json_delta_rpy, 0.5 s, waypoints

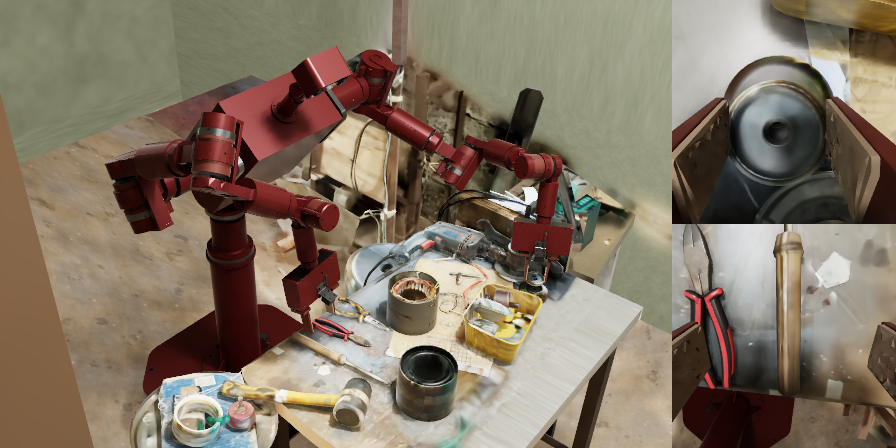R 526 -182 107, 18 2 -98, 10 -100 0, 74. L 788 336 62, 16 -28 -95, -87 -49 0, 40. Base. Camera 1453 -1154 1283, -55 61 -56, 74 67 0

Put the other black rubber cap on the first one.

{"right": {"position": {"x": -0.6, "y": 0.2, "z": -0.3}, "rotation": {"roll": -0.1, "pitch": 0.0, "yaw": 0.2}}, "left": {"position": {"x": -0.5, "y": -3.3, "z": -8.6}, "rotation": {"roll": -0.5, "pitch": -0.3, "yaw": 0.2}, "grip": 0.00}}
